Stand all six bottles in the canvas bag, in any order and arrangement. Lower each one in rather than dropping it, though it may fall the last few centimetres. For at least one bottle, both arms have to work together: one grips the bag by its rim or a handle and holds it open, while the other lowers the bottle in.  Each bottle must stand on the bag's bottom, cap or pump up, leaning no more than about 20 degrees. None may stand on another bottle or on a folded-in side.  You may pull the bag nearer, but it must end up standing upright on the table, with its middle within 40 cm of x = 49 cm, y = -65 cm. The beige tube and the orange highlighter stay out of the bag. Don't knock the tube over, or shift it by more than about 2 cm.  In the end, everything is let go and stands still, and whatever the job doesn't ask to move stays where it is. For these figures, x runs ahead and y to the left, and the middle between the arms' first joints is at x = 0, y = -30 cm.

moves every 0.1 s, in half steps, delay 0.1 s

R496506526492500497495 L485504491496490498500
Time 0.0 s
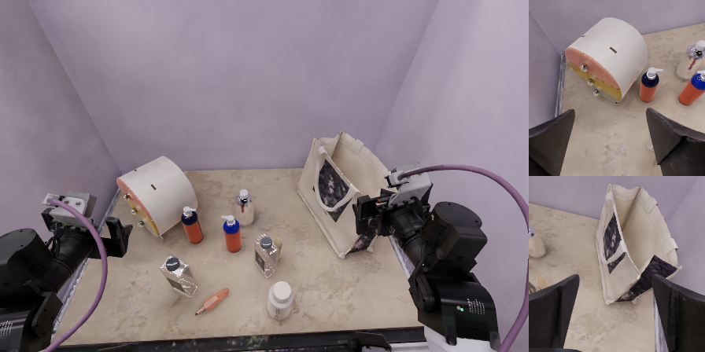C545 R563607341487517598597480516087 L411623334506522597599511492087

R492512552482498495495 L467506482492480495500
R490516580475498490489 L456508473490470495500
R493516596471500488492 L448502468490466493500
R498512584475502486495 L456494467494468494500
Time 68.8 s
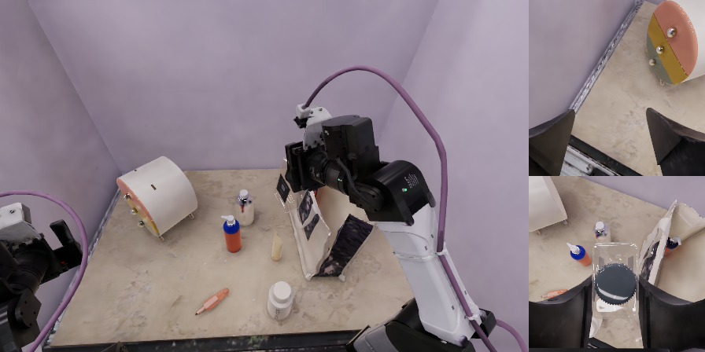C545 R522597356463545581591499541045 L384628317454542578586500551087

R549420548527510512490
R560416552529512512490
R549412548531510512490
R553418548533510510490
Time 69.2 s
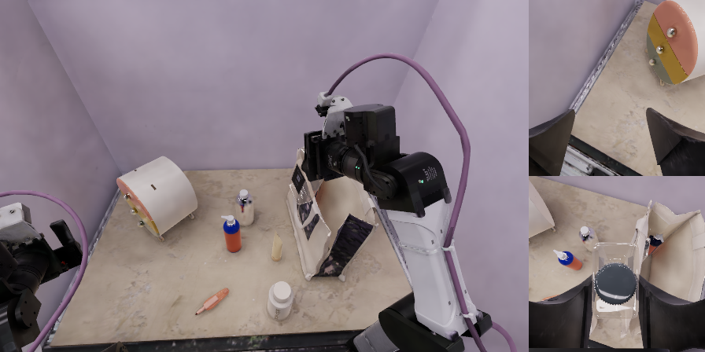C545 R530595359469545584594501534045 L384628317454542578586500551087

R555424548531508508490
R562430555531510508490
R552428552532508506490
R543432549532506504490
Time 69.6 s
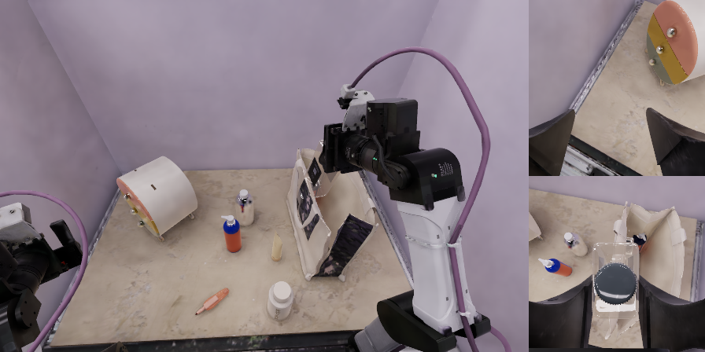C545 R543594364479545587597501523045 L384628317454542578586500551087

R531434546532502504490
R527438542532500504490
R527438542532500504490
R523440544532500502490
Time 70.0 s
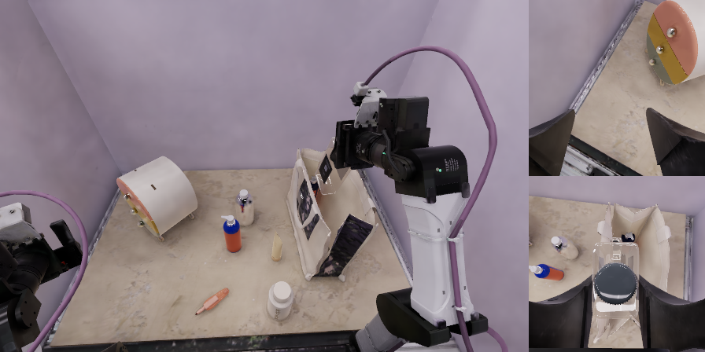C545 R549595367483546587598502518045 L384628317454542578586500551087

R515442543532498502490
R511444543532498502490
R509442545532496502490
R511434545534498500490
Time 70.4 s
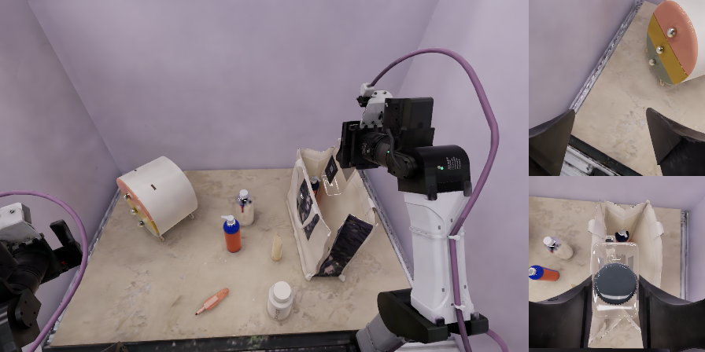C545 R552597368485549586599502516045 L384628317454542578586500551087

R513428545538498501490
R509428545538498501490
R505426542538496501490
R501426540538494501490
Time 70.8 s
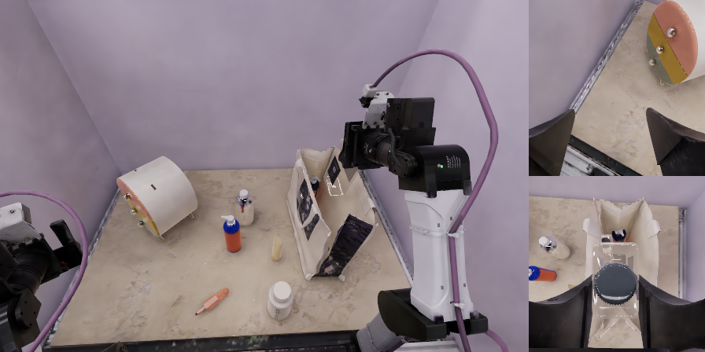C545 R554597368487549586599502514045 L384628317454542578586500551087

R497426540538494501490
R497426540538494501490
R497426540538494501490
R497428538536496503490
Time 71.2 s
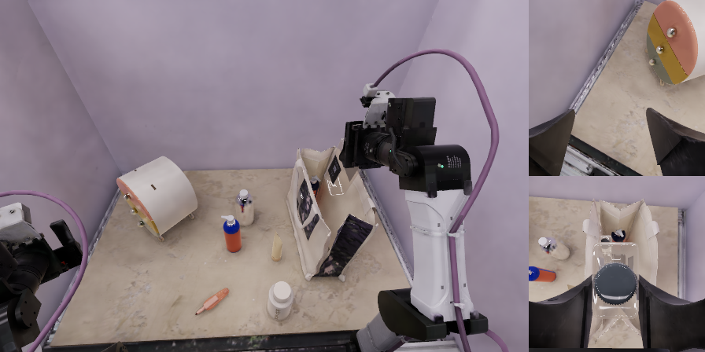C545 R554597369486548587599501515045 L384628317454542578586500551087

R498434534534496502490
R496440530530498502490
R496448526526498502490
R497456520522500502490
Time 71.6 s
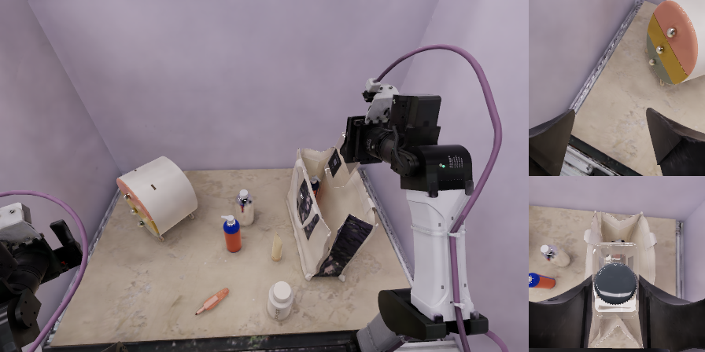C545 R554593371485541590599500517045 L384628317454542578586500551087

R499464516518500501490
R499472512514500503490
R499480508508500503490
R500488502
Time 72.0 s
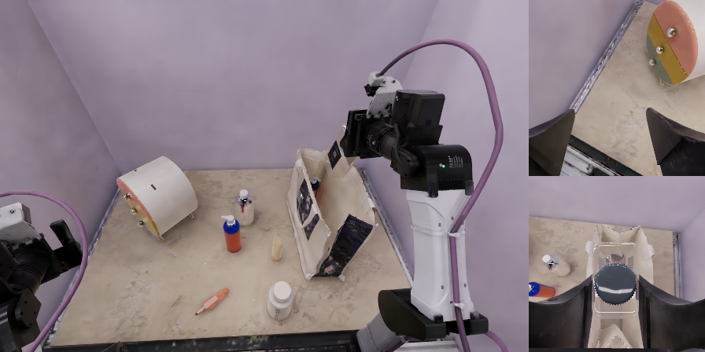C545 R553589374484535592598500517045 L384628317454542578586500551087

R500494500
R500496498
hold
hold
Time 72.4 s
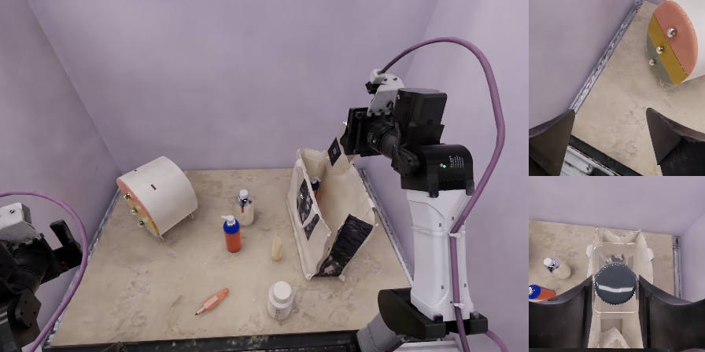C545 R553588374484534593598500517045 L384628317454542578586500551087

hold
R502504498
R502508498
R502508498
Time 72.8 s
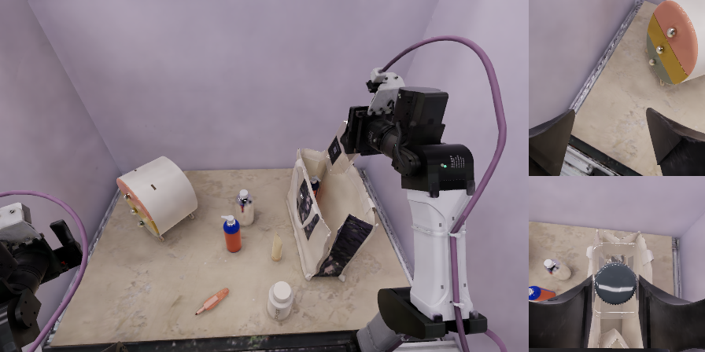C545 R553587374484533593598500517045 L384628317454542578586500551087

R500508498
R498508498
R498506498
hold
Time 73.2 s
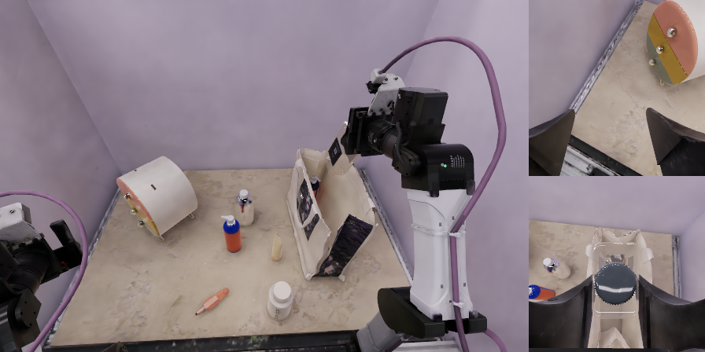C545 R554588374484534593599500517045 L384628317454542578586500551087

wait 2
R499528514492500497490
R500554528482500497490
R500560532480500497490
R499578542474500494490
R499592544470500494490
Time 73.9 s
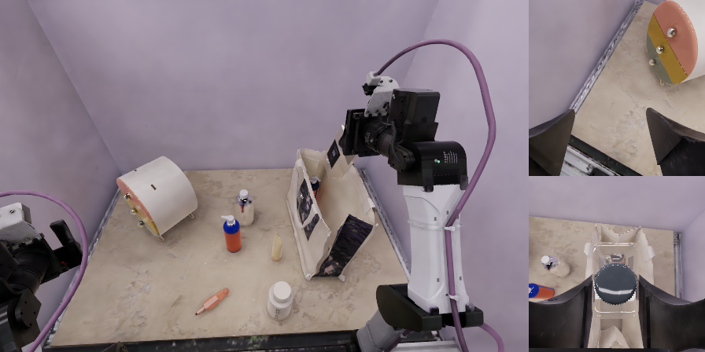C545 R553593377484540590599500517045 L384628317454542578586500551087

R499592540472500494490
R499598538473500492490
R499600536474500492490
R499590536478500492490
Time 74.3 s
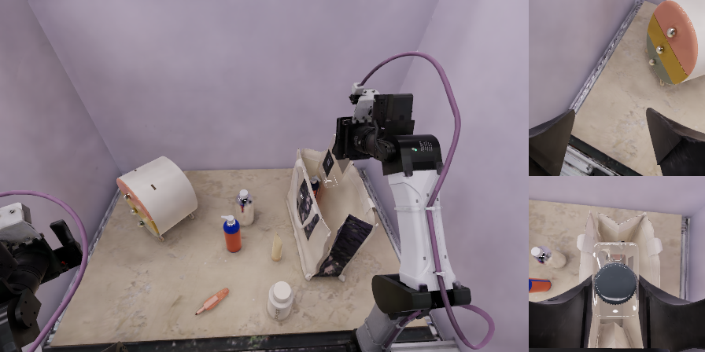C545 R553607383485553584599502517045 L384628317454542578586500551087

R501588538484500493490
R501588538488500493490
R504574532492500493490
R504572526496500494490
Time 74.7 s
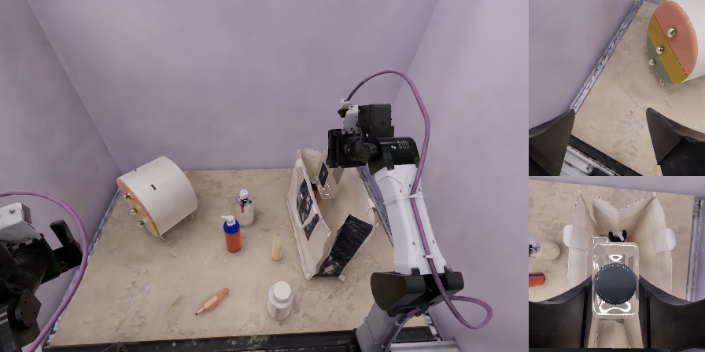C545 R553623388485562577599502517045 L384628317454542578586500551087

R504564522500500494490
R503544518504500494490
R503540510504500494490
R506532506508500495490
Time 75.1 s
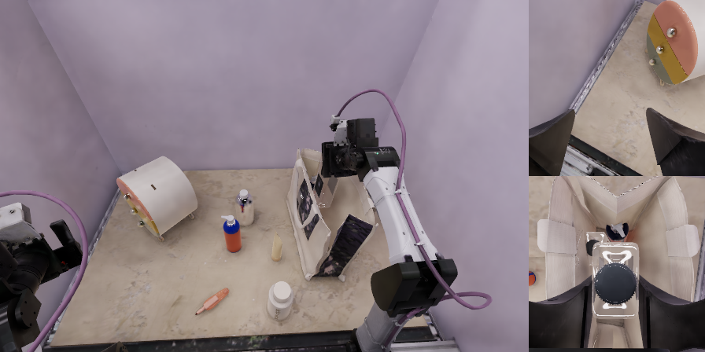C545 R552635391486566574599503516045 L384628317454542578586500551087

R505544508510500495490
R506556504508500495490
R506556506508500497490
R505550508510500497490
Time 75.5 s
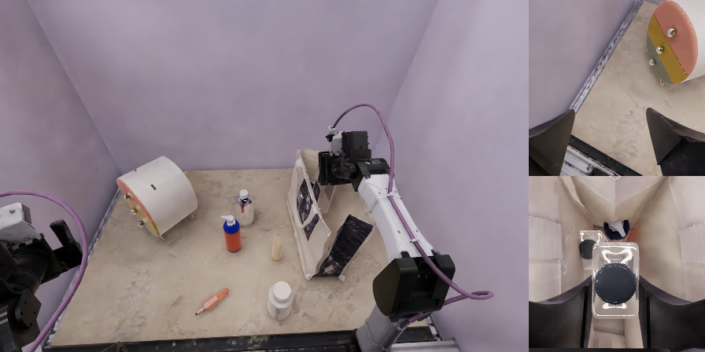C545 R552648393486567573599503516045 L384628317454542578586500551087

R505542512512500499490
R505540512512500499490
R507538513512500501490
R509538513510500503490
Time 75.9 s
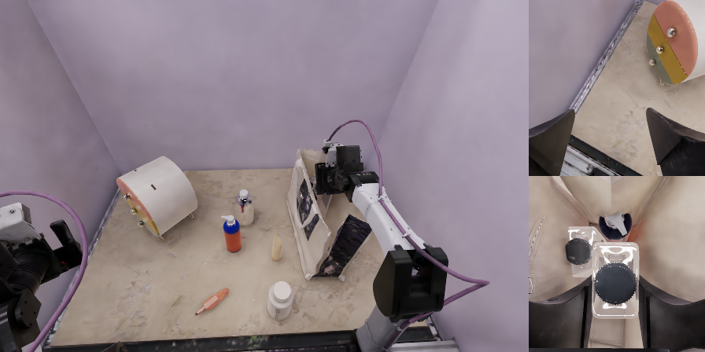C545 R552659395486566574599503516045 L384628317454542578586500551087

R509522509508500503490
R510522507508498505490
R508528507506498506490
R504530504504498506490
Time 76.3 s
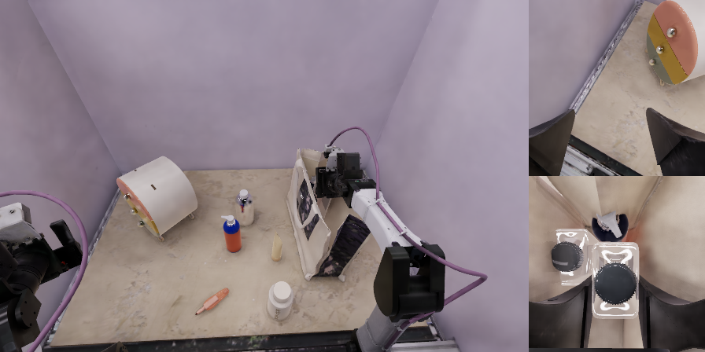C545 R554663397485563576599504516045 L384628317454542578586500551087

R504534498
R502532498500498506490
R502534498498498506490
R502532496496498506490
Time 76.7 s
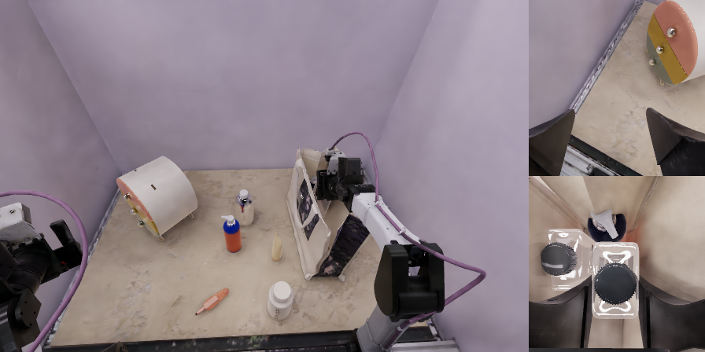C545 R554667397484562577598506516045 L384628317454542578586500551087

R502532496
R498534494
R499536492
R499536492
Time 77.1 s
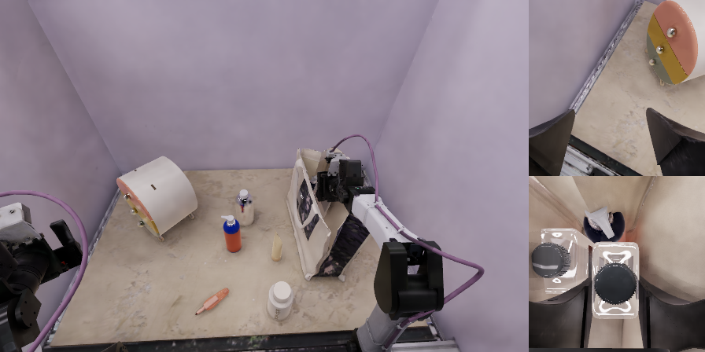C545 R555669398483562577598506516045 L384628317454542578586500551087

R499530492
R498522494
R498518494
R500516494
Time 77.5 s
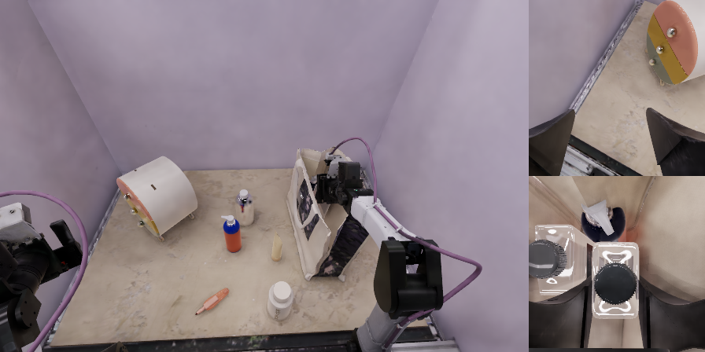C545 R555671398483562576598507516045 L384628317454542578586500551087

R501516492
R499518490
R499518490
R499514492
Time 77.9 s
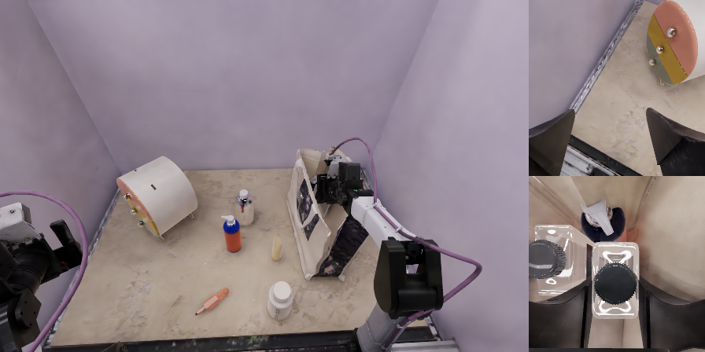C545 R555672397483562576598507517045 L384628317454542578586500551087

R500506496
R500506496
R500506496
R498506496
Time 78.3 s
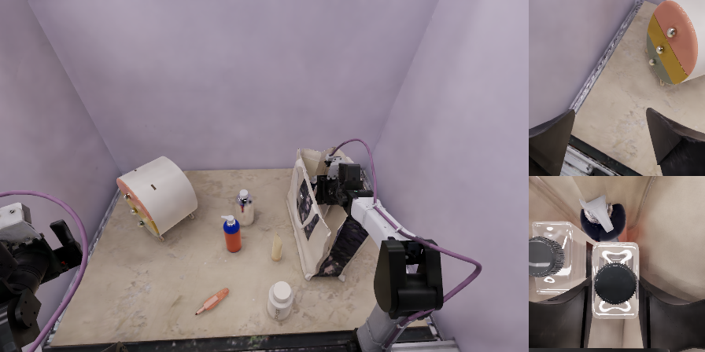C545 R555672397482562576598508517045 L384628317454542578586500551087

R500506496
R500506496498500500514
R500504496498500500511
R498504496498500500510
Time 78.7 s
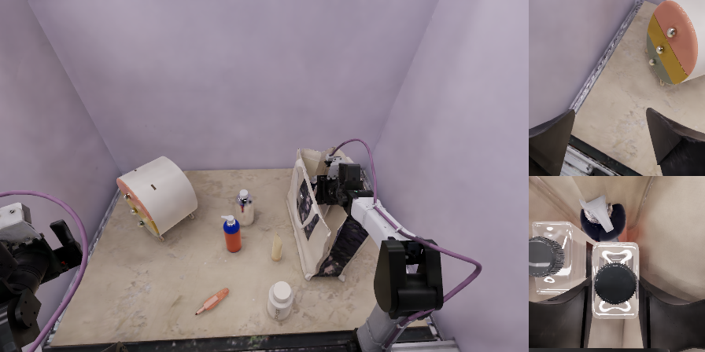C545 R554671398481560578598508518055 L384628317454542578586500551087

R503514488492502499500
R505520484490502497500
R505520482490502497500
R507498480490502497500
R506476476490502497500
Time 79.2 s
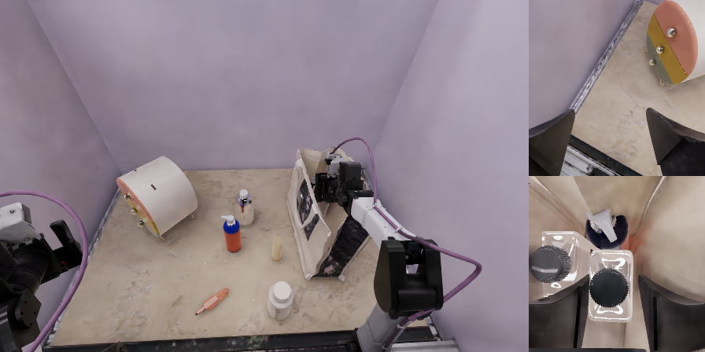C545 R554670399480559578598509518055 L384628317454542578586500551087

R506444474490502497500
R508410478
R499374480501502490500
R494358475501502484500
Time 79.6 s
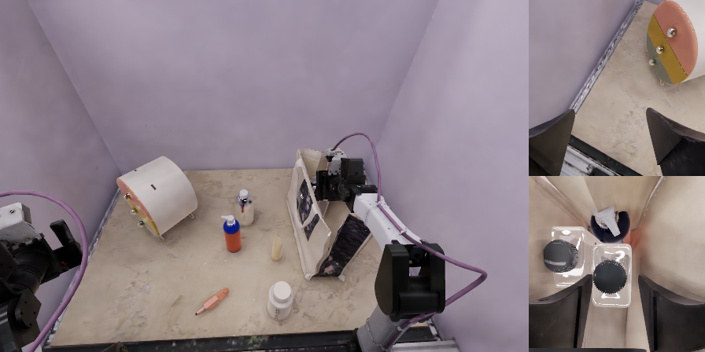C545 R554661397481561577598509518055 L384628317454542578586500551087

R492354465499502482500
R489360459495500482500
R486372451493498485500
R486378449489496487500
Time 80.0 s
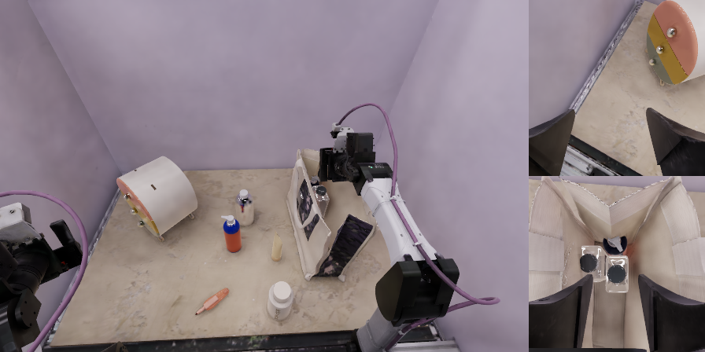C545 R553633395485556582599503516055 L384628317454542578586500551087

R449412456485488489500
R414450466479482488500
R394512470473478488505
R398548475471478488505
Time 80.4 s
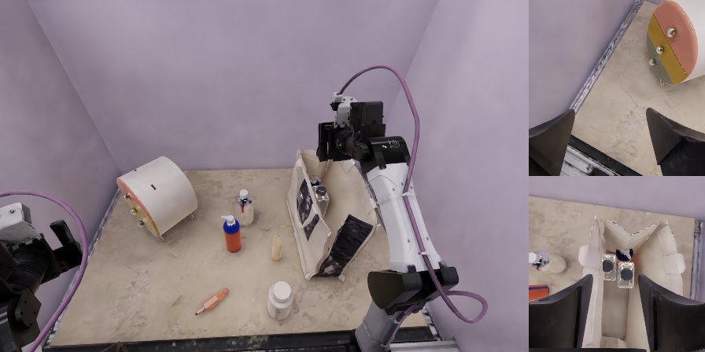C545 R541613392478553582597501525056 L384628317454542578586500551087

R411560480473482486500
R443544488481490489500
R440536496489490491500
R436542495489490491500
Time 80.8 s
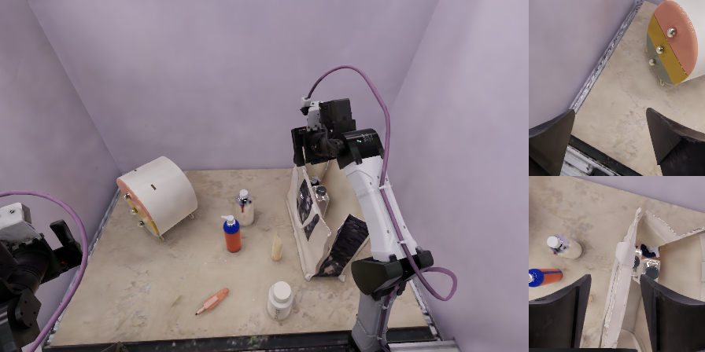C545 R528619390473561575594500534059 L384628317454542578586500551087

R422546498490488493500
R434544503490490493500
R435552507490490493500
R437552509494492496500
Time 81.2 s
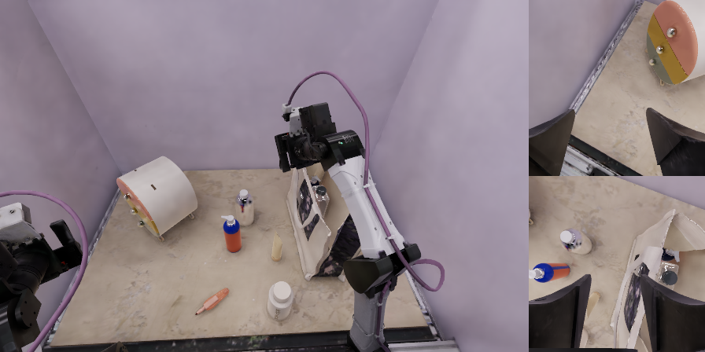C545 R518625389469564570591500541059 L384628317454542578586500551087

R425554511494490496500
R435548511496490496500
R433556515496490496500
R435564517496492496500
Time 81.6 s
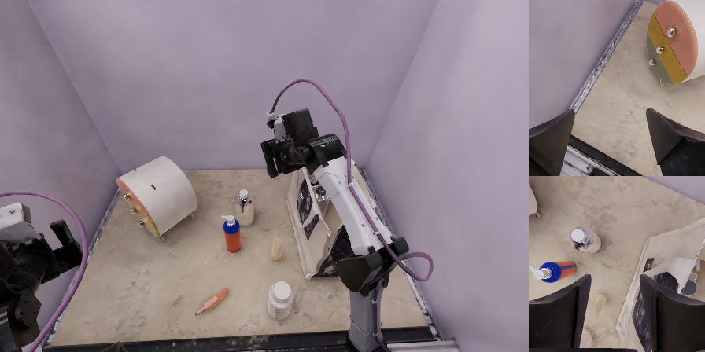C545 R509630389466566567589500546059 L384628317454542578586500551087

R427572517496490496500
R435564515496492496500
R437570517496492496500
R436572519496492496500
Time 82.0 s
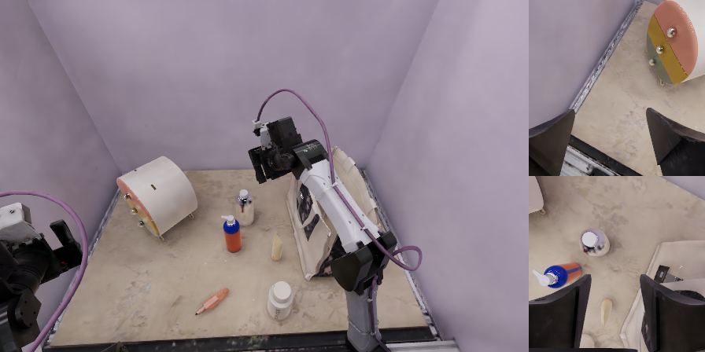C545 R500638390463568563586500551059 L384628317454542578586500551087

R433576517496490496500
R439570516496492496500
R449570512496494496500
R461562513498494498500
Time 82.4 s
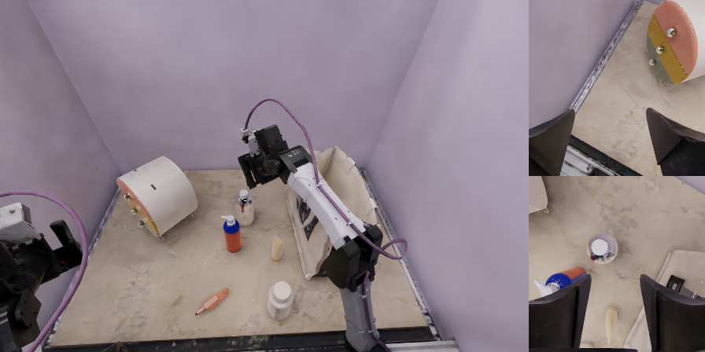C545 R492646391461569560584500554059 L384628317454542578586500551087

R467556514
R467552512
R467546510498496498500
R467542508
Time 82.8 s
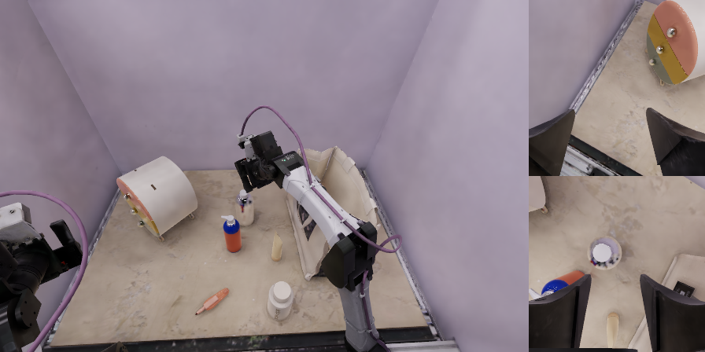C545 R490651392460569560583500555059 L384628317454542578586500551087

R471542506496496498500
R474538504
R474534504
R474536502
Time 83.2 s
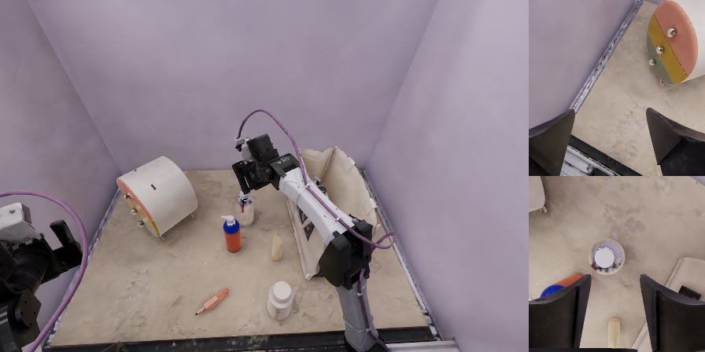C545 R488654394460569560583500556059 L384628317454542578586500551087

R476538500496496496500
R480538499496496496500
R484534499496496496500
R486526499
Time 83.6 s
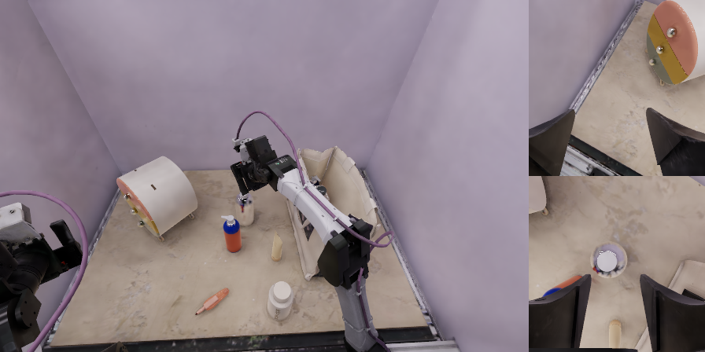C545 R487655394460569560583500556059 L384628317454542578586500551087

R486524499
R486524497
R488524497
R492518497
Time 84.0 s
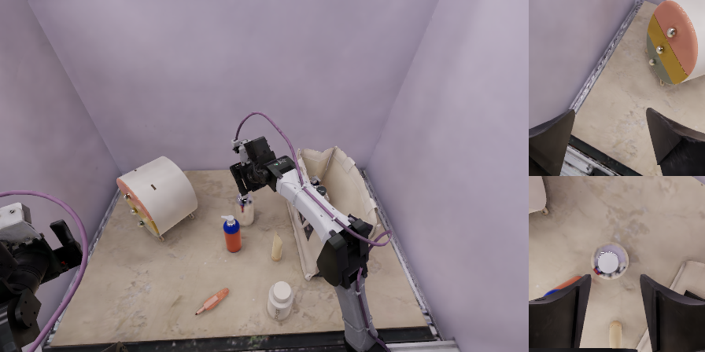C545 R486657394459570559582500557059 L384628317454542578586500551087

R496510500
hold
hold
hold
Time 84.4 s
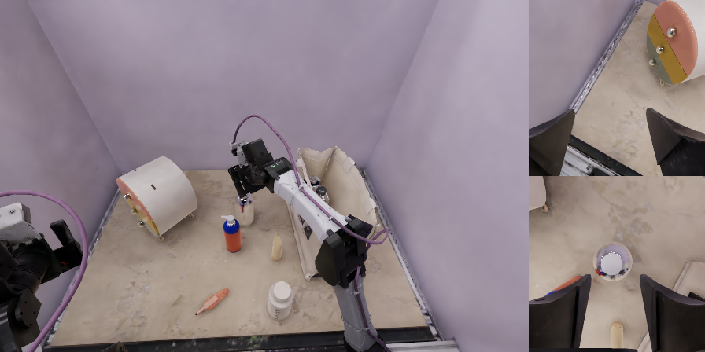C545 R485659393460571558582500557059 L384628317454542578586500551087

R502496500
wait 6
R496512504
R490526505
R485542509
R481554509
R483552511
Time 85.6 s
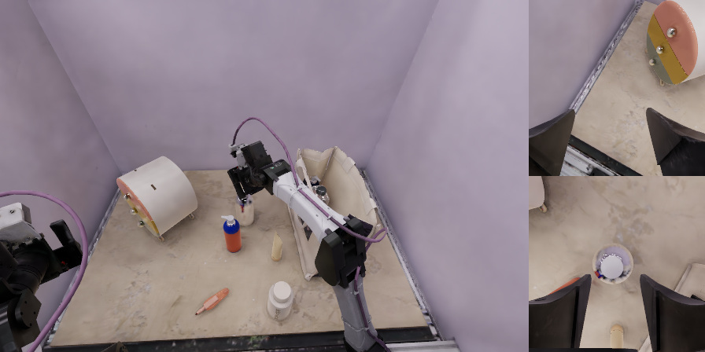C545 R484663394459571558582500558059 L384628317454542578586500551087

R485546513
R491530511500502500494
R495516508502504500494
R498508504502502500495
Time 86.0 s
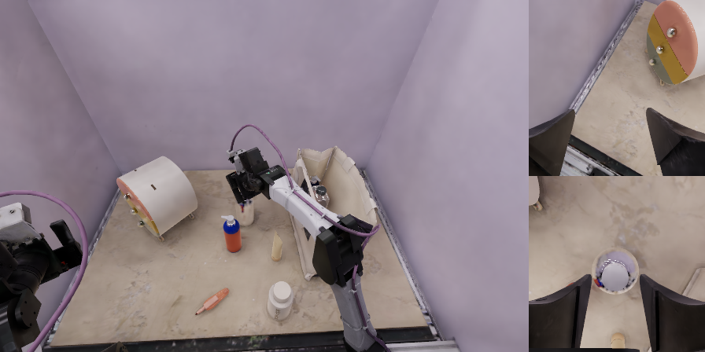C545 R482668395459571557582500558054 L384628317454542578586500551087

R498506502
hold
hold
R500502500500502500492
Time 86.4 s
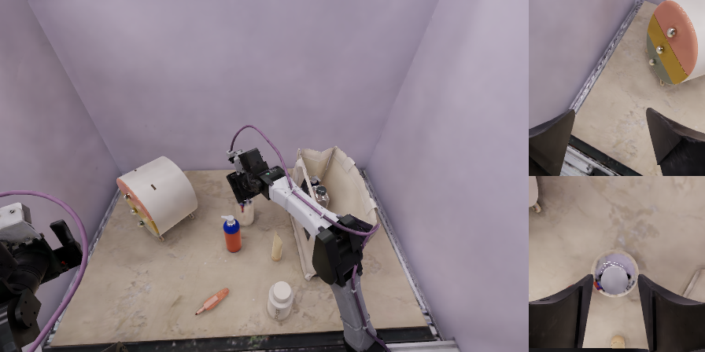C545 R482668396459570558582499558054 L384628317454542578586500551087

R500502500498502500492
R502500500498502500494
R502500500
hold
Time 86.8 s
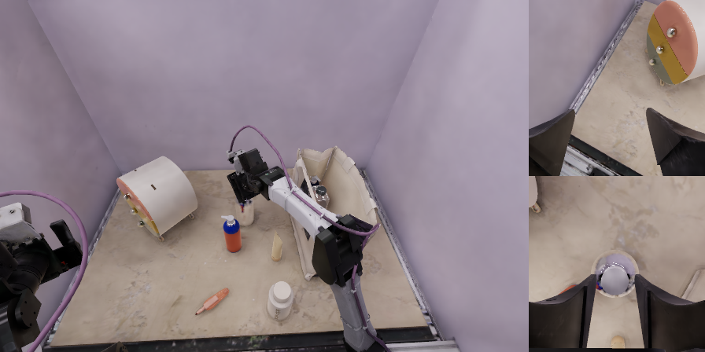C545 R482669396460571558582499557046 L384628317454542578586500551087

hold
R500500500498502502491
R500500500498502500491
R500500500500500500493
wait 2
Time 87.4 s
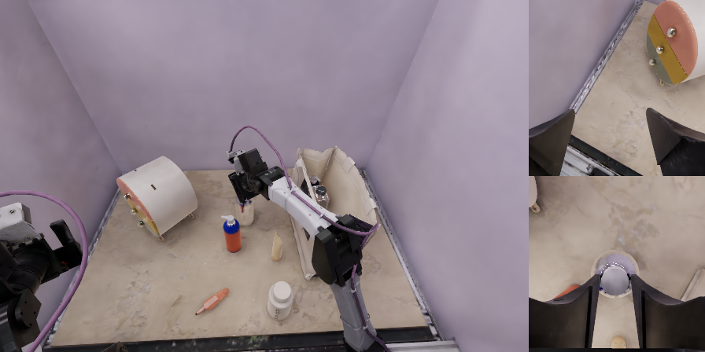C545 R482669396460571558582500557037 L384628317454542578586500551087

hold
R500498500500500500462
R500498500500500500462
R504504498498500500471
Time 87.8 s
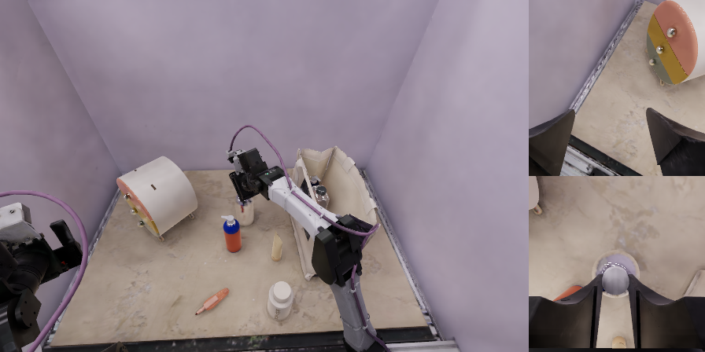C545 R482668396460570558582500557030 L384628317454542578586500551087

R504502498500500500471
R504502498500500500471
R498488506502500502490
R493474514506500504490
R491448517510500507490
R488424521513500509490
R495390514517502511490
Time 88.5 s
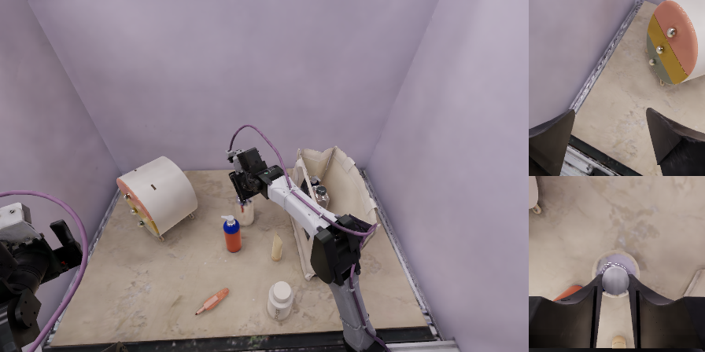C545 R481668396460572557582500557030 L384628317454542578586500551087

R504356504519502513490
R521320491525506518490
R516334497527506518490
R527326486529508520490
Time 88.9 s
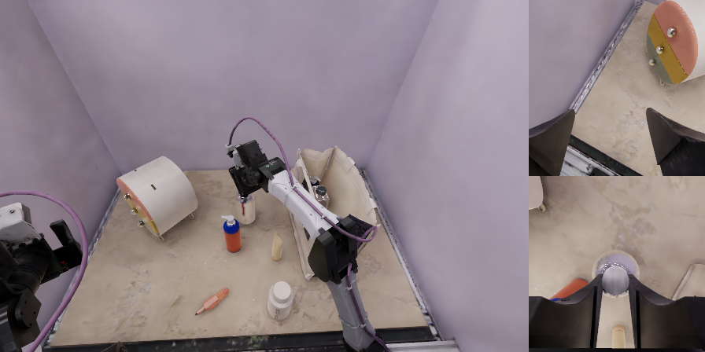C545 R483660394461572557582499557030 L384628317454542578586500551087

R523342488527506520490
R517346493531506520490
R506350504532504522490
R521322491536508525490
